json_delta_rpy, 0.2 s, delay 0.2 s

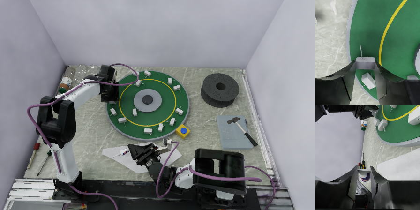R 169 71 115, 85 53 -9, 12 -35 -93, 26. L 446 218 59, 46 3 -89, 6 -100 -1, 38. Camera -104 -44 867, 54 2 -84, 3 -100 0

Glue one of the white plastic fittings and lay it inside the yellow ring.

{"right": {"grip": 0.23}, "left": {"position": {"x": -24.3, "y": -1.0, "z": 3.3}, "rotation": {"roll": 0.3, "pitch": 0.8, "yaw": -2.8}, "grip": 0.00}}
